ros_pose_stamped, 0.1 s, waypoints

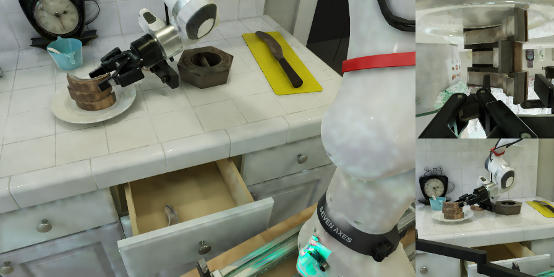R 556 267 293, -6 96 -27, -100 -6 3, 55. Camera -130 374 714, 62 -38 -69, -51 -86 1
pose: {position: {x: 0.5563, y: 0.2671, z: 0.2932}, orientation: {x: -0.573, y: 0.554, z: 0.448, w: 0.406}}
gripper: {position: 0.0549}

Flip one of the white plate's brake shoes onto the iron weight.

pose: {position: {x: 0.5544, y: 0.2675, z: 0.2947}, orientation: {x: -0.574, y: 0.553, z: 0.447, w: 0.405}}
gripper: {position: 0.0018}
